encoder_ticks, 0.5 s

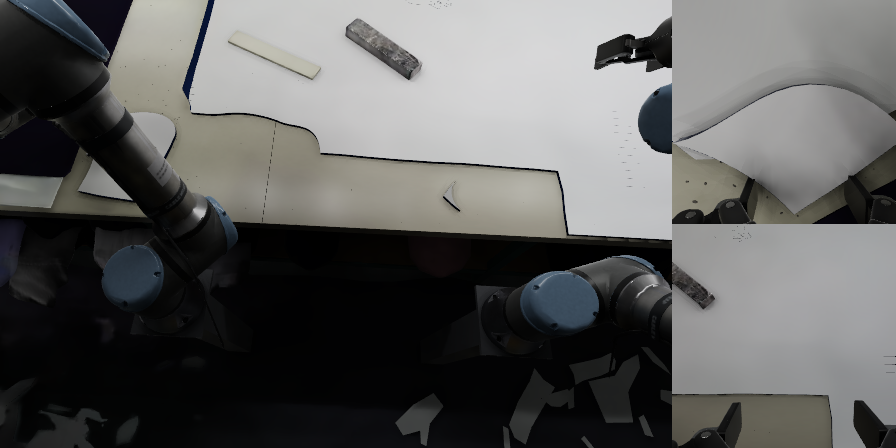R joints -71 -54 -112 -77 81 16, 378 -457 426, 48 0 -87, 0 -100 0, 88. L joints -42 -113 -113 -44 90 167, 461 711 14, 0 0 -100, -87 49 0, 70. Camera -178 25 955, 39 0 -92, 5 -100 2
1237,1437,778,1172,2970,2233,88,1571,760,766,1548,3072,3949,70

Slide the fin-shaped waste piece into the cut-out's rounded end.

1237,1437,778,1172,2970,2233,88,1569,767,761,1546,3072,3949,70
